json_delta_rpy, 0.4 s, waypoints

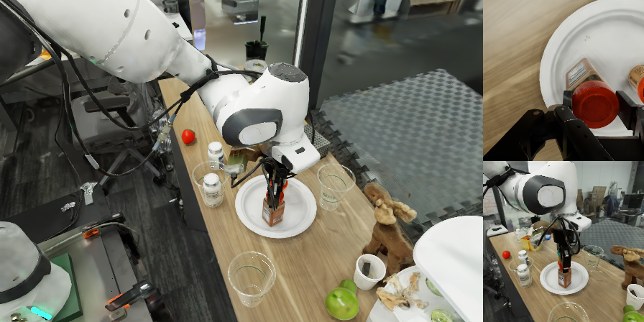R 571 -86 102, 0 0 -100, 63 78 0, 44. Camera 251 -506 742, 34 62 -70, 88 -48 0

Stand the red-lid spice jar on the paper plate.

{"arm": {"position": {"x": 5.1, "y": 1.3, "z": -2.2}, "rotation": {"roll": -0.3, "pitch": 0.2, "yaw": 0.1}, "grip": 0.05}}
